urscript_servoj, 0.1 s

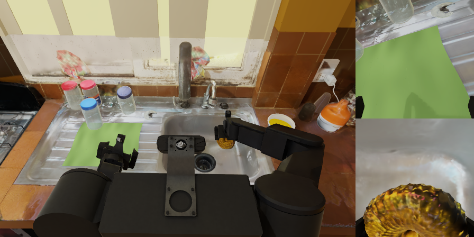R joints -61 35 85 -79 -84 -45 47, 549 -229 80, 36 -2 -93, -2 -100 1, 81. L joints -10 -14 -1 130 -2 -4 -52, 369 237 216, 92 3 -38, -9 -95 -29, 99. Camera -185 6 907, 72 1 -69, 1 -100 1
servoj([-1.0579, 0.6024, 1.4797, -1.3727, -1.4653, -0.7915, 0.8174]) # right
rq_move(49) # right
servoj([-0.1782, -0.2404, -0.0119, 2.2695, -0.0362, -0.0632, -0.9116]) # left
rq_move(3) # left

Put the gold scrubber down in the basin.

servoj([-1.0179, 0.5657, 1.4765, -1.3100, -1.4673, -0.7659, 0.7836]) # right
rq_move(84) # right
